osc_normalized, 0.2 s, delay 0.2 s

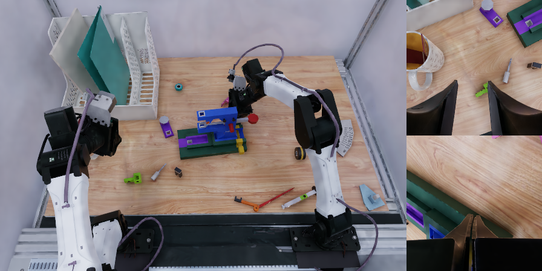R 427 -42 33, 10 60 -79, 32 -78 -54, 0. L 229 302 239, 78 -26 -57, -34 -94 -4, 31. Camera -200 51 920, 53 0 -85, -1 -100 -1

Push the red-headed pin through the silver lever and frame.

[-0.036, -0.016, 0.002, -0.001, 0.016, -0.001, 1.00, 0.000, 0.000, 0.000, 0.000, 0.000, 0.000, 0.25]
